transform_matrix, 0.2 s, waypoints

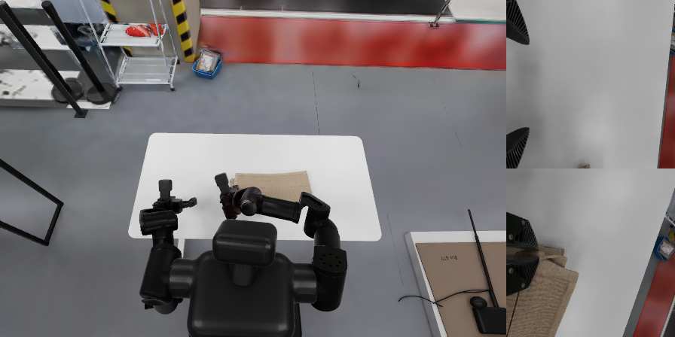R 471 86 80, 68 4 -73, 28 -93 21, 9. L 424 301 60, 63 -20 -75, -9 -98 18, 95. Camera -110 -16 1332, 48 0 -87, 4 -100 2
right matrix: 0.676 0.284 0.680 0.471 0.353 -0.935 0.040 0.086 0.647 0.213 -0.732 0.080; gripper: 0.009
left matrix: 0.772 -0.090 0.630 0.424 0.045 -0.980 -0.196 0.301 0.635 0.179 -0.752 0.060; gripper: 0.095

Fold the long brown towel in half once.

right matrix: 0.679 0.285 0.676 0.469 0.354 -0.934 0.039 0.086 0.643 0.213 -0.736 0.078; gripper: 0.000
